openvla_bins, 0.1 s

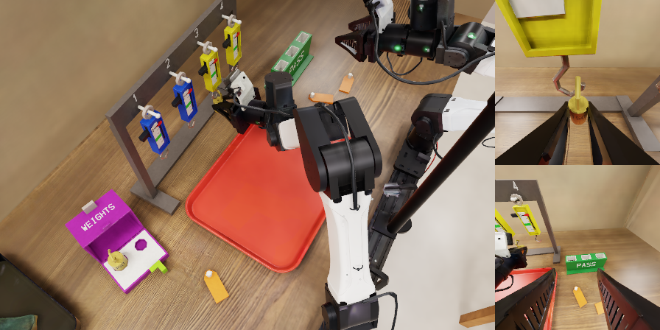R 224 -298 816, -74 -32 59, 61 -68 40, 57. L -68 -151 890, -84 -27 48, 49 -75 45, 24. Camera 794, 0 -51 -86

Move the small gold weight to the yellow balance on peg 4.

128 128 128 128 128 128 157 128 128 128 128 128 128 57
